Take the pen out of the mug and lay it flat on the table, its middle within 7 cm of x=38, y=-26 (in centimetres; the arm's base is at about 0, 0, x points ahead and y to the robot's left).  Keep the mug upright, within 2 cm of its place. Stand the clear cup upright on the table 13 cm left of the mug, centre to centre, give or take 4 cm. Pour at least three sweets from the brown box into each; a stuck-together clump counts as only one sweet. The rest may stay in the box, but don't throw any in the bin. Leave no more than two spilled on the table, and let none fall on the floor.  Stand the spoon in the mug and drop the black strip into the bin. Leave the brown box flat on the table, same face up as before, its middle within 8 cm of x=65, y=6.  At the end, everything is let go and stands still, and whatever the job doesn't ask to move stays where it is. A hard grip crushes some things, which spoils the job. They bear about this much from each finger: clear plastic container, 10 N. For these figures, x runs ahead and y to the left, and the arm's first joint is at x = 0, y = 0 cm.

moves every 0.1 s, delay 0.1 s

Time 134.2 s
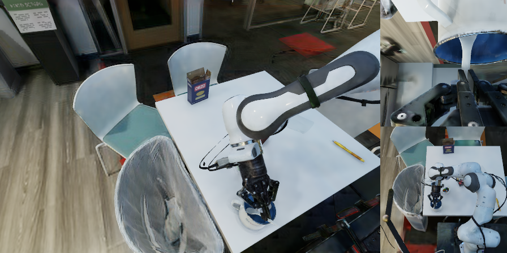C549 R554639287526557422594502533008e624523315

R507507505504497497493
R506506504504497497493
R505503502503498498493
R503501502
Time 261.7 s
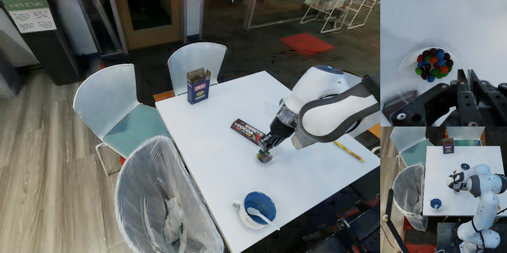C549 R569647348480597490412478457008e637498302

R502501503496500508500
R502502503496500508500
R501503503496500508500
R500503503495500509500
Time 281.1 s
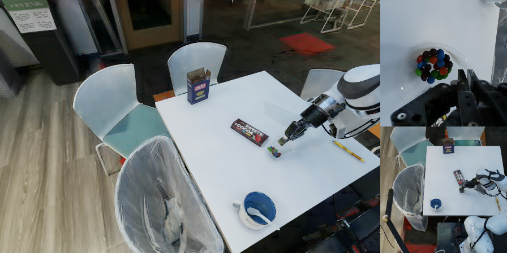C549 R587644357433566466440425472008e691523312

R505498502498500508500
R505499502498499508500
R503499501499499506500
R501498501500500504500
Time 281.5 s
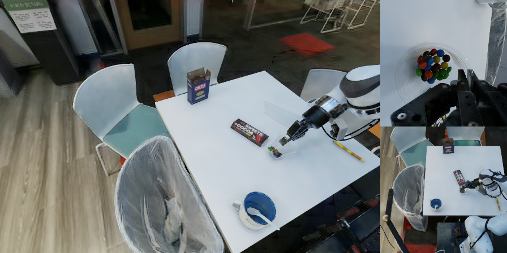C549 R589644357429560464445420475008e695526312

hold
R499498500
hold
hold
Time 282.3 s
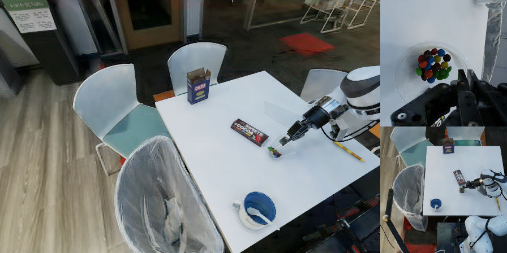C549 R589644357427559464447419475008e696528312

R500498501500500501500
R500498501499500503500
R501499501498500505500
R501499500497500506500
R501499501496500507500
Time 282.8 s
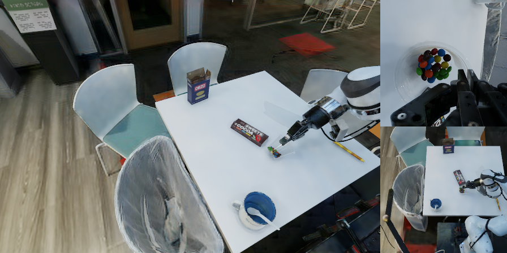C549 R589644357426557464449418475008e697530312

R500498501495500508500
R500498501495500508500
R500498502495499508500
R500498502495499509500
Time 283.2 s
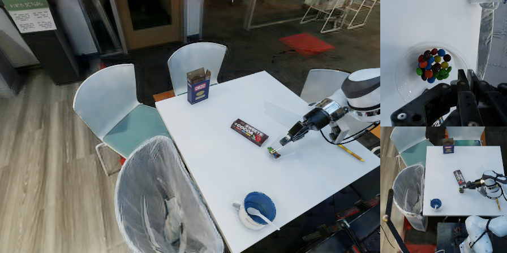C549 R589644357423552463453415477008e699533312

R500498502495499509500
R500497502494499510500
R500497501494499510500
R500497501495499508500
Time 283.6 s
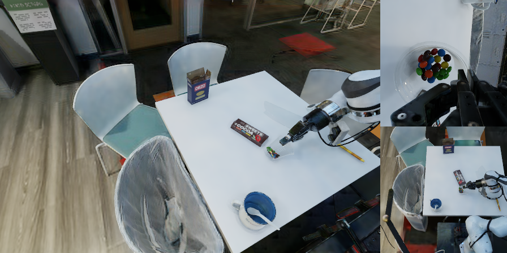C549 R589643357419544461461410481008e702538312

R500496501496500507500
R500494500497499505500
R500492500498499503500
R500489500498499502500
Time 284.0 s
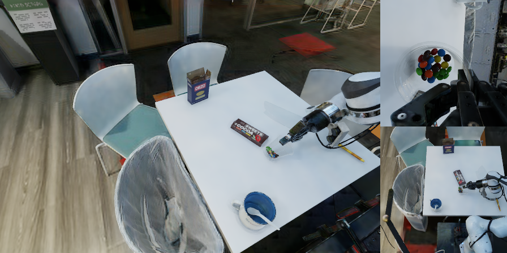C549 R588642357417539460465408482008e703541312

R501488500
R502490499
R503493498
R504496497
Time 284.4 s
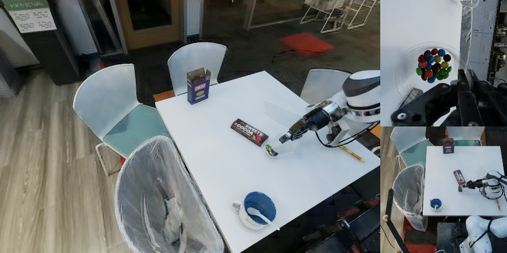C549 R588640358416538461466408482008e703541311

R503497497
R503497498
R503498499
R502499500
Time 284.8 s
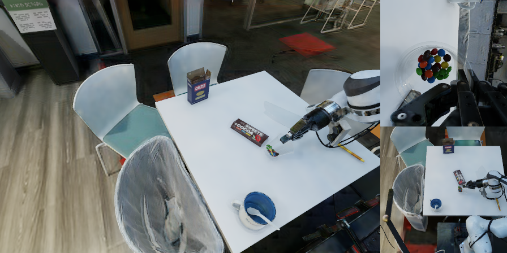C549 R588640357416537460467407483008e704541311

R502500500
hold
hold
hold
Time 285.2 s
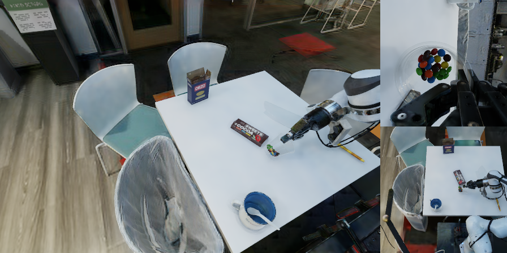C549 R588639357416537459467407484008e704541311

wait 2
R499502499
R499502499
R499500499
R499498498
R499492497
R498487496
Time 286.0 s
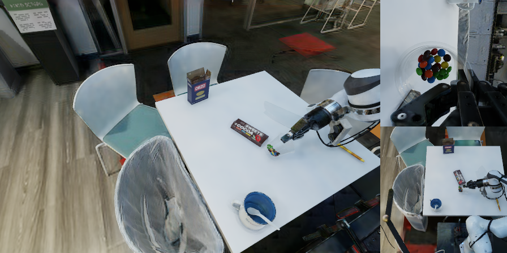C549 R588639357417537459466407484008e703539311

R497478493
R496470491
R494465486
R494462482
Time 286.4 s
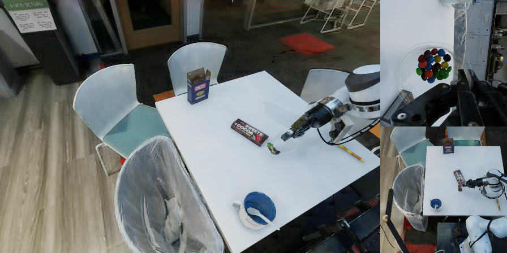C549 R586633356417537458466407484008e703535310

R492465475
R490469471
R486477466
R483482463502502499500
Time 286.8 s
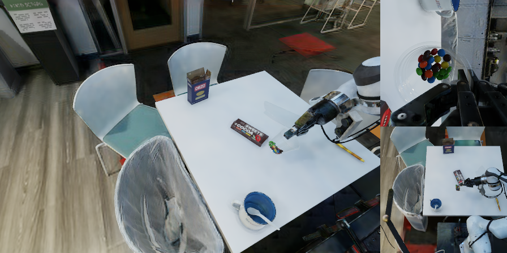C549 R583624350418536457467407484008e703530307

R480486460502503499500
R479488460502503499500
R479489460502503499500
R479489461503503499500
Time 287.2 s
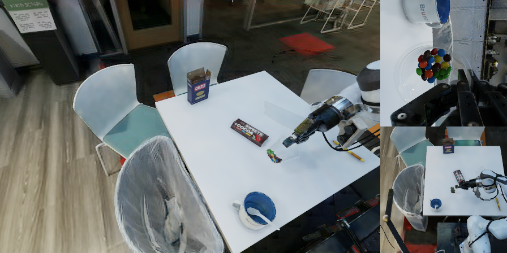C549 R576621338418536456467407485008e704526305

R478490463503503500500
R477490464503502500500
R476491465503502500500e499495498
R474492467504502500500
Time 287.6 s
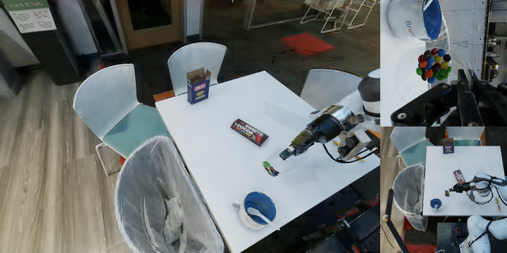C549 R569619325418537456466407486008e703524305

R472494468504502501500
R470495468505502501500
R468495468505502502500
R466494469505502503500
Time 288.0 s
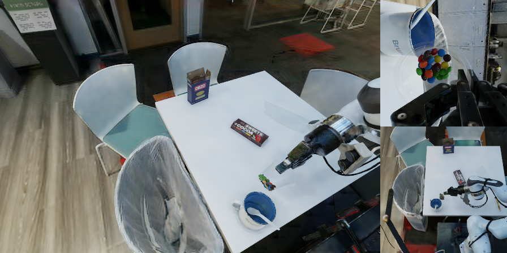C549 R562619313419538456464408487008e701524306

R464492470504502504500
R463491471504502505500
R462491473504502505500
R462491475503503505500
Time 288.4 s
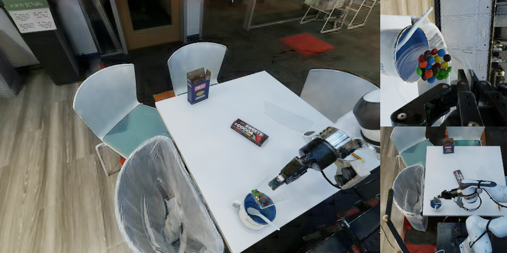C549 R554621302420540456462409485008e697527311

R463492479503503506500
R463492483503503506500
R466492488503503506500
R469493492503503506500
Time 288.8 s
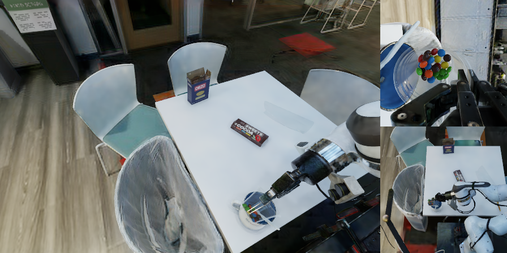C549 R545622292420541456462409485008e690534317

R473494497502503506500
R476494501502503506500
R480494505502503505500
R482494508502503505500
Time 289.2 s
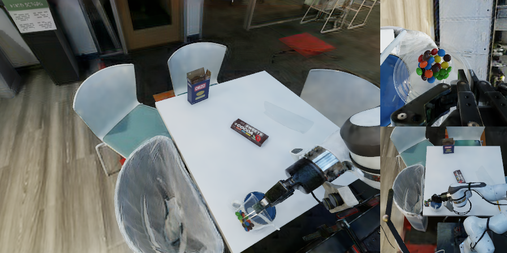C549 R540623287420540456462409484008e686538321

R485493510502503505500
R487493511502503505500
R489493512503503505500
R490493512503503505500
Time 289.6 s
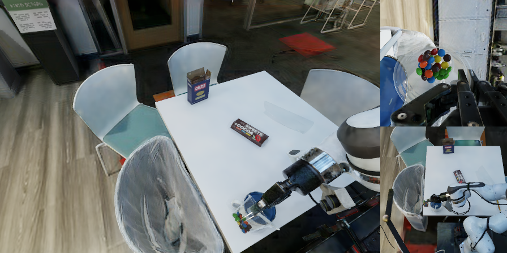C549 R539623287420540456463408485008e685540322

R490492511503503505500
R490492511502503505500
R491492509502503504500
R492492507501502503500
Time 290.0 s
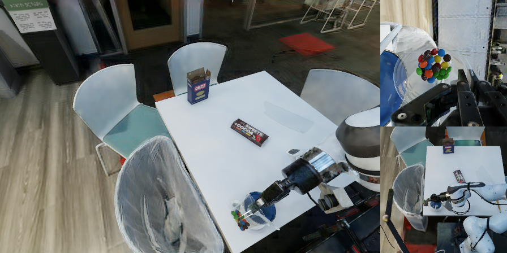C549 R538623289418539458464408484008e685542322

R495493504
R498495502
R501498501
R502499500
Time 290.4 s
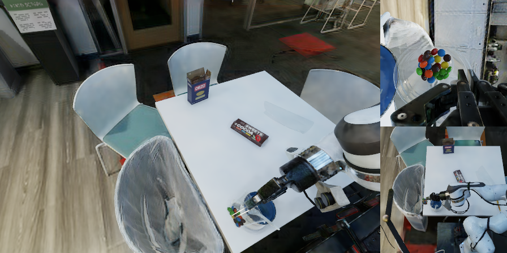C549 R536621290417538459466407484008e686544322

R503500500
R503500500
R503500500
R503501499
R503501499
R503501498
R502501498
R502501498
R502501498
R502501498
R502501499
